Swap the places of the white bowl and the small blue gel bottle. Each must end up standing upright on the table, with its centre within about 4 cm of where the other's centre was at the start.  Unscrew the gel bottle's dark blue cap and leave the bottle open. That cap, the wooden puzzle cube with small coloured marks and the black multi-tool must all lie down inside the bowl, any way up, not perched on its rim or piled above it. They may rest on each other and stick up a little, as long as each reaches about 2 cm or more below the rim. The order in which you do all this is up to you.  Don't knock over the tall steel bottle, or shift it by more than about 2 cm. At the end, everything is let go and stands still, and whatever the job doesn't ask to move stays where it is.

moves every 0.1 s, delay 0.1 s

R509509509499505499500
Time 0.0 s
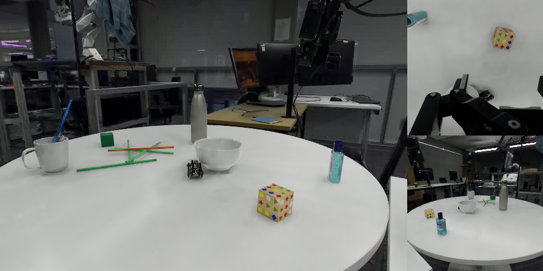C514 R554500379490599513438504422088e668421317

R518517517498509499500
R520518520498511499500
R524521526499513499493
R526523529499515499493
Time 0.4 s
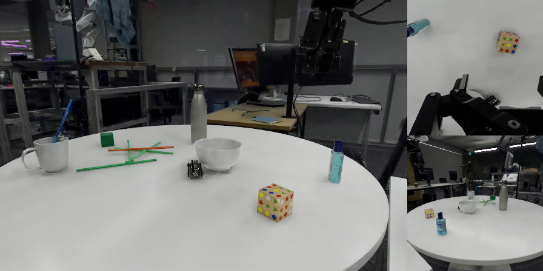C514 R557504382492599511433503425087e667421316

R529526532499516499494
R523519526500513499500
R523520526499513498495
R524521528499514498495
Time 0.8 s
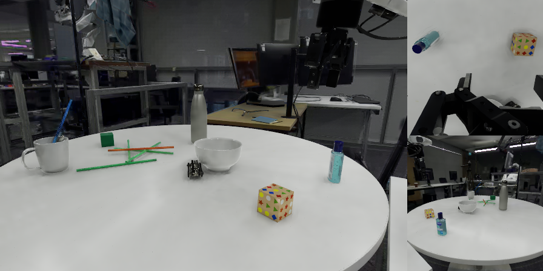C514 R564510388494599510425502434081e665421314

R528525532499516498500
R523520526499513498500
R524521527499513498500
R525522528499514498500
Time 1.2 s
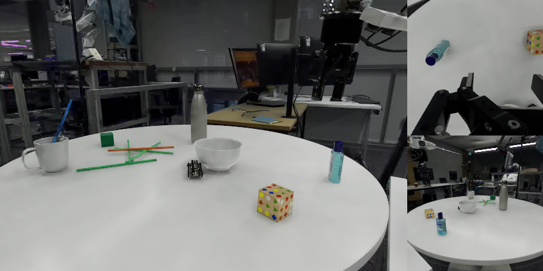C514 R571517395496600508417501445076e660419313

R529526532499516498500
R524521526499512498500
R525522526498513498492
R526523527498514499492
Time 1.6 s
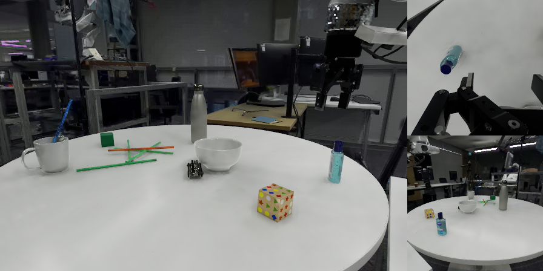C514 R577524402498600506410501456075e655416315

R530526531498516499494
R524521525499512498500
R524521525498512498500
R522520524498512498500
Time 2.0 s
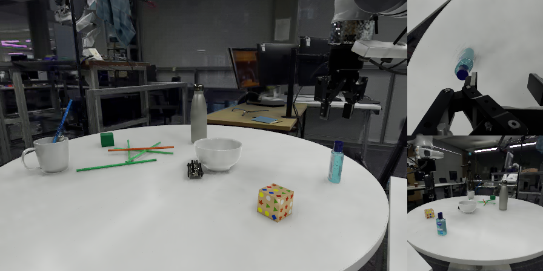C514 R584530408498600504405500467068e649413319

R523519525498512498500
R522518523499511498500
R516512519499508498500
R513509517499507498494
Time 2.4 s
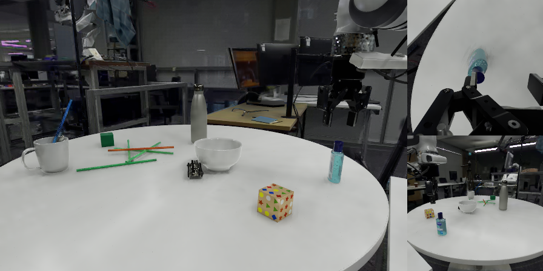C514 R589536413499600502403499477068e644411324

R512507517500506498494
R511506517500506498495
R511506516500506498500
R511505515500505498500
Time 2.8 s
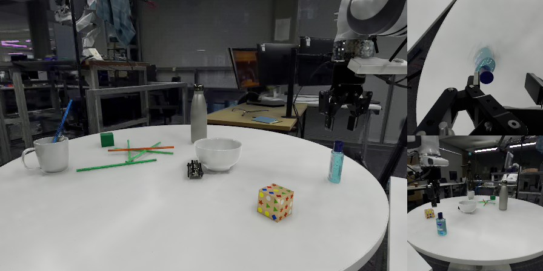C514 R592539416499600501402499482062e642409328

R511505514500505498500
R511505514500505499500
R510503513500504499500
R508502511500503498500
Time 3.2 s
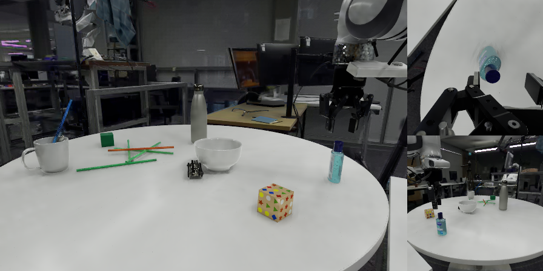C514 R593540417499600500401499485062e640409330

R506500510
R505499509
R505499508
R505499508
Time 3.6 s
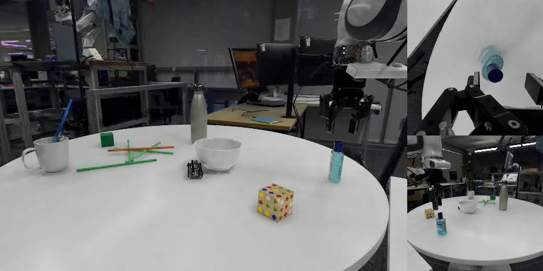C514 R594541418499600500401499487062e639408332

R504499507
R503499504
R501500502
hold
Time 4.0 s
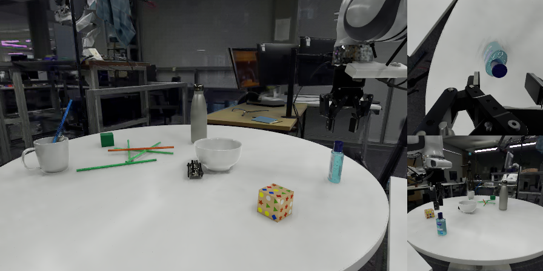C514 R595541420500600500401500488062e638408333

hold
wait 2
R500510499
R499520499
R499528499
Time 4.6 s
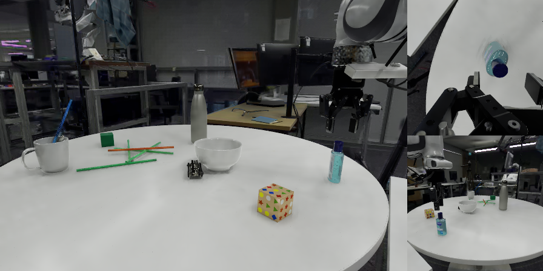C514 R595541420501600500401501488062e638408333

R499532497
R499529496
R499524496
R498515497
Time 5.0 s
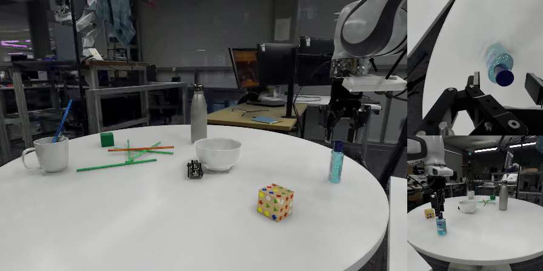C514 R595549421501600500401501488062e634407341

R498509497
R497504497
R497501497
R497501497501500502460
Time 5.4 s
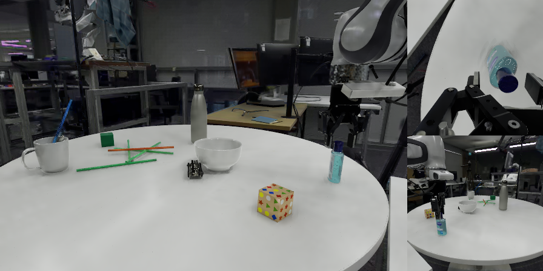C514 R596552421502600499401502488062e632407344

R497501497501500502460
R497501496501500502460
R497501496500500502460
R498500496500500501460
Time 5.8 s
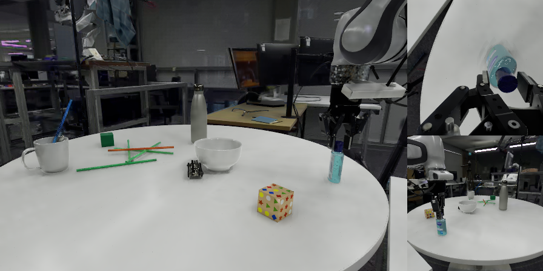C514 R595552421501600500401501488037e632407344

R498499498500500501468
R499498499500500501476
R500498499500500501477
R500498499500500501477
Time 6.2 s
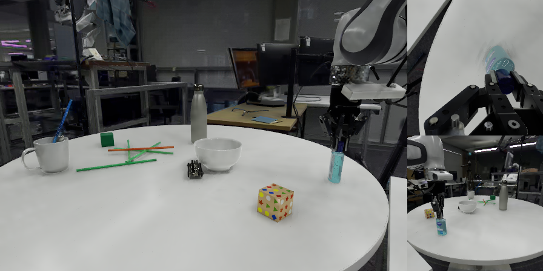C514 R595552420501600500401501488023e632407344

hold
hold
hold
hold
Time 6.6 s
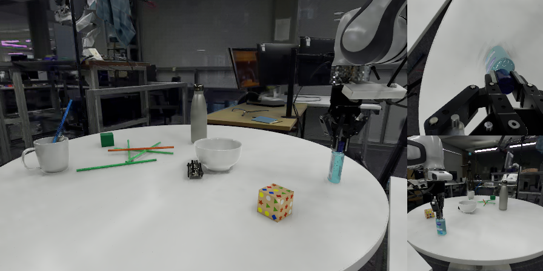C514 R595552420500600500401500488023e632407343

R500485501
R500472501
R501473500
R501479500
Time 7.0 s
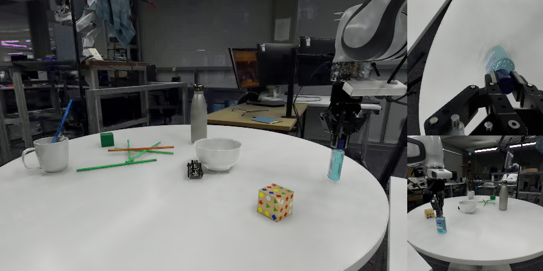C514 R595549420500600501401500488023e634407341

R502487500
R503495500
R503499500
R504500499
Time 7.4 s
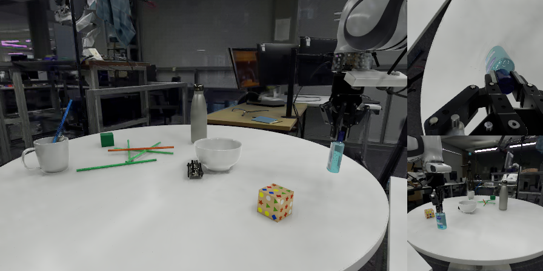C514 R594545420499600502401499488023e637407336

R503500500
R502499502
R502499503
R502499504
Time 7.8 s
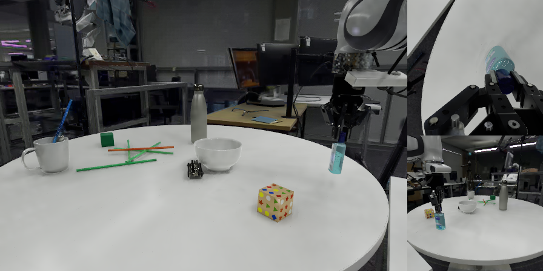C514 R595545419499600500401499488023e637407336

R502499503
R502500503
R501501502
hold
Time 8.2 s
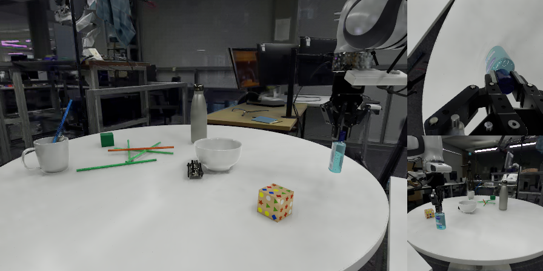C514 R595545420499600500401499488023e637407336

hold
hold
hold
hold
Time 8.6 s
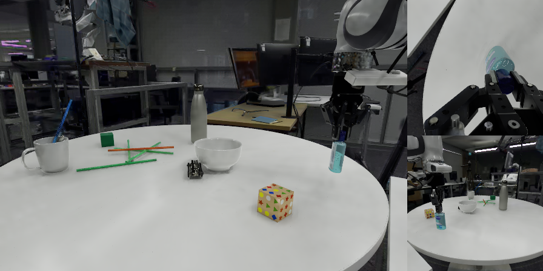C514 R595545420500600500401500488023e637407336

R491499513
R482497524
R480497526
R475498531
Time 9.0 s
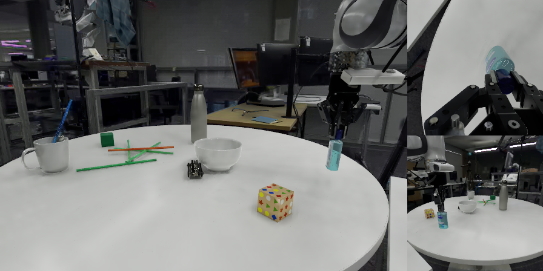C514 R594544422500600501401500487023e636407337

R471498533
R466498535
R471499526498502501490
R469499526497502501490
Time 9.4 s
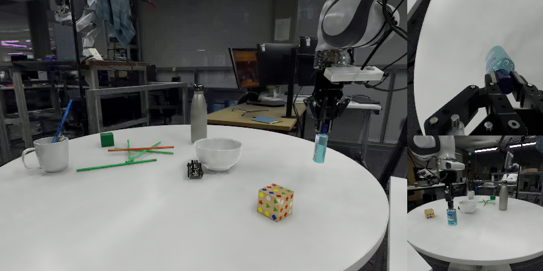C514 R587542434501600502401502486023e630407347

R467499528497502501490
R463497533498502502490
R469498525498503502490
R468499526498503502490
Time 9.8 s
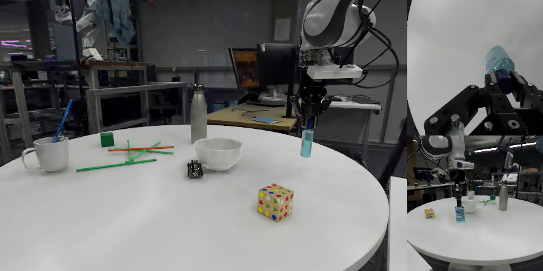C514 R580541443502600502401502486023e624408355

R467498527498503502490
R463497532498502502490
R468498524498502502490
R467503526498502502490
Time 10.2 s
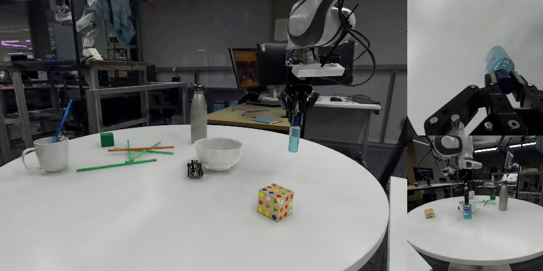C514 R574540450502600502401503486023e620409362

R467508527498503502490
R466510529498503502490
R471509523498503502490
R475514517498502502490
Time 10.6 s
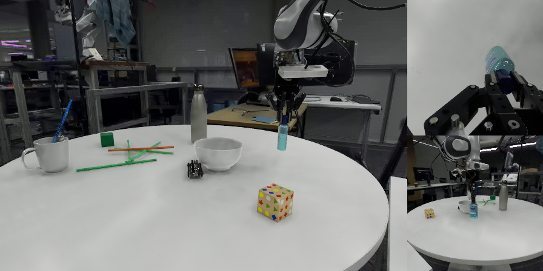C514 R567542460502600502401503486023e614413370

R480516511498502503490
R482516507498502503490
R484515506499502503490
R484512505500502503490
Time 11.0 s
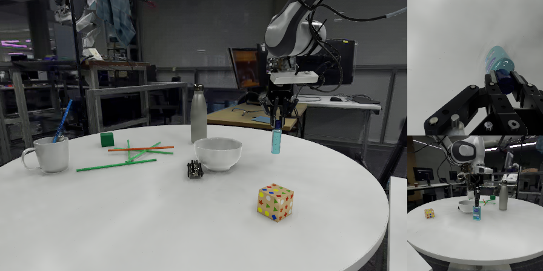C514 R564546463503600500401503486023e610416376

R486508504501502503490
R487507503501502503490
R488506502501502503490
R488507501501502503490
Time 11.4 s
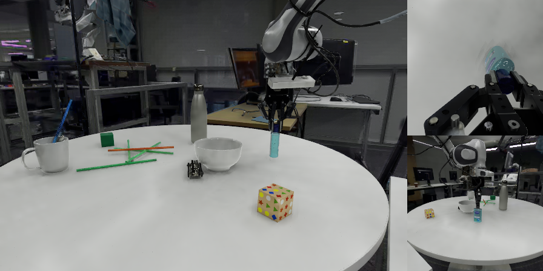C514 R563550465503600499401503486023e608418379

R488508500501502503490
R488507500501502503490
R489504500501502504490
R489501500501502504490
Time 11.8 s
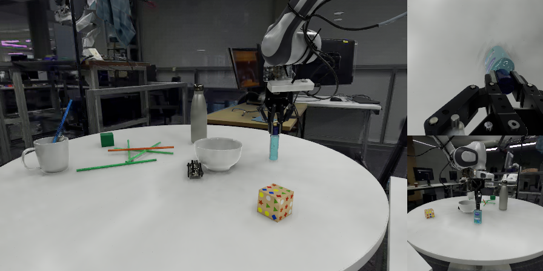C514 R562552465503600499401503486023e607419380

R489499500501502504490
R490499500501502503490
R490499500501501503490
R492499499
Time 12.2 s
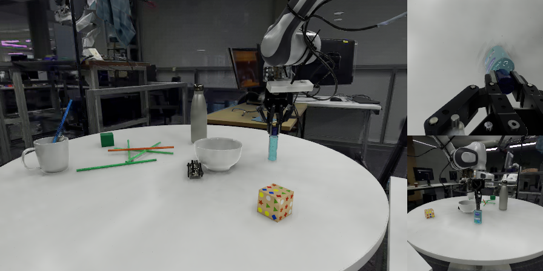C514 R561552465502600499401502487023e607419380

R495500499501500502539
R499500500500500501539
R502500500500500500539
R504501500500500500531
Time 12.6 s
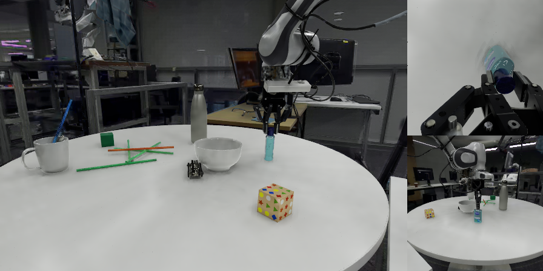C514 R559552465500600500401500488036e607419380

R503501499500499500522
R502501499500499500514
R501501498500499500505
R500501498
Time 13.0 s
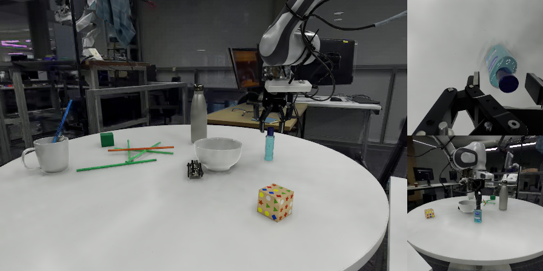C514 R560552465500600500401500488062e607419380

hold
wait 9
R501484500
R501470500
R497451497
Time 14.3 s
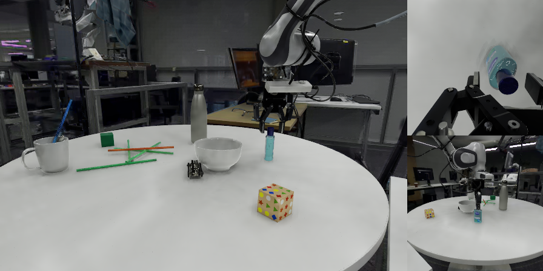C514 R559552465500600501401500488062e607418379

R494438493
R482449484499500501500
R473467477499501502500
R470485474498502502500
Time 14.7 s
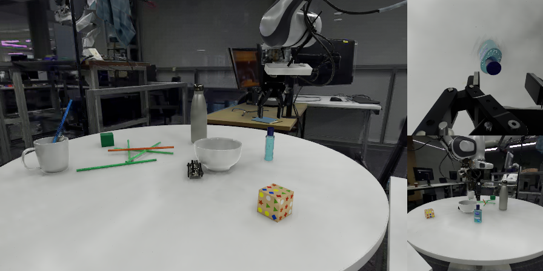C514 R556538464497600502401498486062e610415374

R468502471497502502500
R467511470497502503500
R469513473498503503500
R470514477499503503500
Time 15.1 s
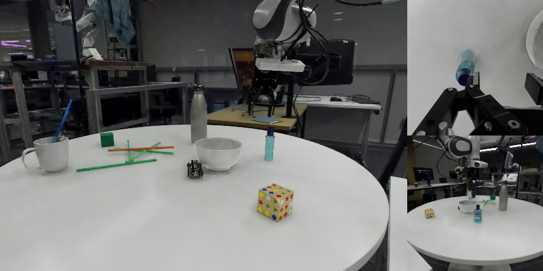C514 R547537457494600500401494485062e610414371

R472513481499503502500
R475512484499503502500
R478511488500503502500
R484509492500503501500
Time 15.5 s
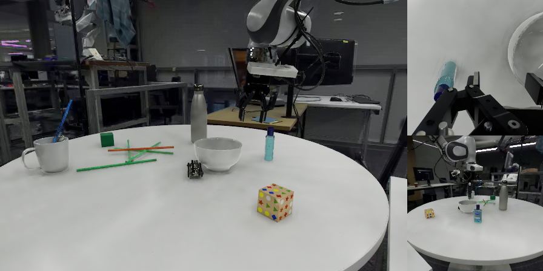C514 R538540450491600499401491485062e608414370

R487507493
R488506494499503501500
R488506494
R489506494
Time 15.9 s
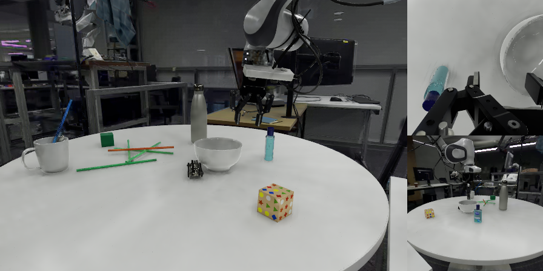C514 R535542448490599499402490486062e606415370

R489506494
R489506494500502501500
R489505494
R492505496
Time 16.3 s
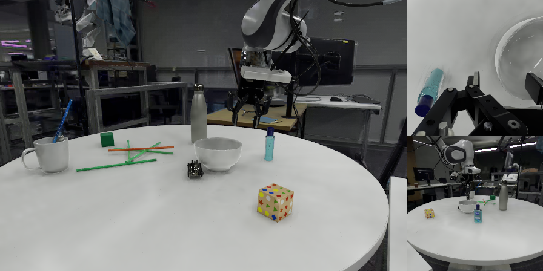C514 R533543446489599499402489486062e606415371

R494503497
R495503498
R496502498
R496502498
R496502498
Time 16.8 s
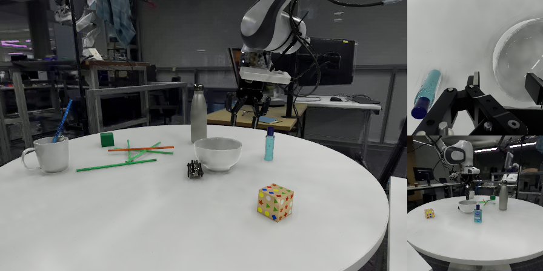C514 R532543446488599499402488485062e605415371

R496502499
R498502500
hold
R500500502
